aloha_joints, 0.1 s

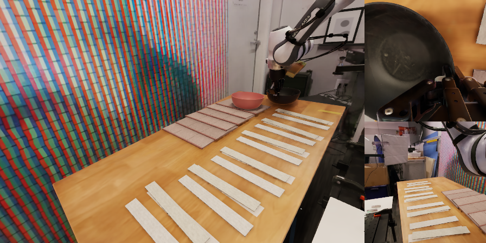R joints -28 35 3 -108 -22 146 -8, 581 -306 57, 0 -21 -98, -1 98 -21, 4. Camera 187 673 396, 71 -56 -43, -65 -76 -9
[-0.491, 0.602, 0.050, -1.877, -0.388, 2.549, -0.137, 0.05]

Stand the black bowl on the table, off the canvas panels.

[-0.492, 0.595, 0.050, -1.883, -0.387, 2.548, -0.137, 0.00]
